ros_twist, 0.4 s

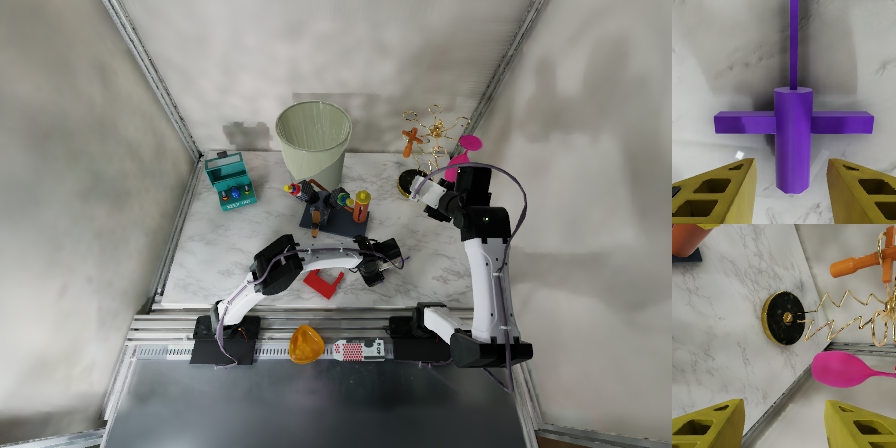R 287 -297 336, 74 4 -67, 64 -37 68, 39. L 175 -157 22, 11 -21 -97, -90 -44 0, 35. Camera -172 -11 952, 51 -2 -86, 0 -100 2

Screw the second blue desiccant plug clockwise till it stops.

right_twist: {linear: {x: 0.002, y: 0.007, z: 0.001}, angular: {x: -0.04, y: -0.01, z: 0.04}}
right_gripper: {position: 0.042}
left_twist: {linear: {x: 0.015, y: 0.007, z: 0.160}, angular: {x: -0.62, y: -0.02, z: 0.05}}
left_gripper: {position: 0.049}
